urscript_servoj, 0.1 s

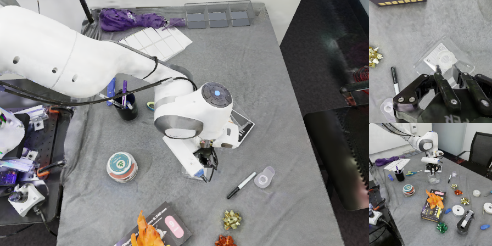R joints -17 45 7 -88 -14 129 -34, 673 -145 100, -8 -9 -99, -51 86 -3, 29. Camera 609 -408 894, 3 45 -89, 100 -7 0
servoj([-0.2907, 0.7848, 0.1298, -1.5370, -0.2371, 2.2457, -0.5977])
rq_move(171)

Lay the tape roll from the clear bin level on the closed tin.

servoj([-0.2918, 0.8411, 0.1244, -1.5134, -0.2415, 2.2779, -0.6000])
